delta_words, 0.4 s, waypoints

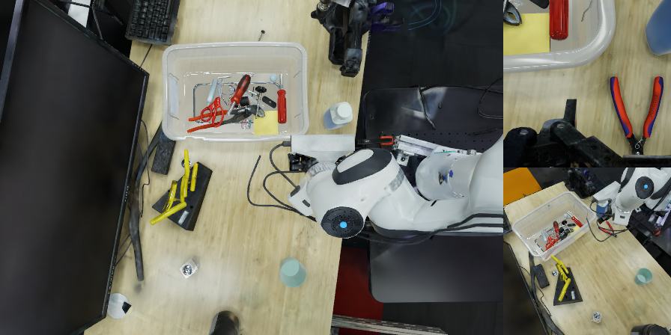R 159 871 85, 1 89 45, 100 -1 0, 80. Camera 1029, -1 100 5, 100 1 0

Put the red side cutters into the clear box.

R right 16 down 90 near 16 tipaway 1 tipleft 1 close 1
